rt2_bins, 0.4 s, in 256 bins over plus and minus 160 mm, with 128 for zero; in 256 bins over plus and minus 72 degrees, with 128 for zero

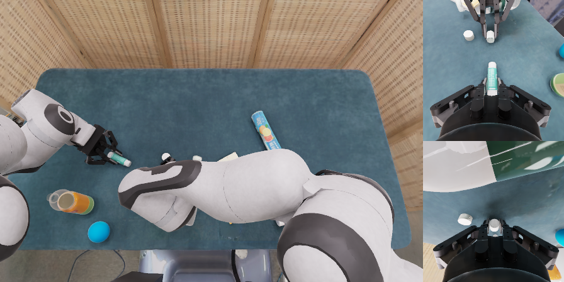R 428 192 22, 19 53 -83, -94 34 0, 23. L 480 347 23, -18 -47 -87, -93 36 0, 23. Camera 251 -15 857, 35 2 -93, 8 -100 0

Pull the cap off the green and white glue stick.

0 128 128 128 128 128 128 254 128 128 127 128 128 127 255
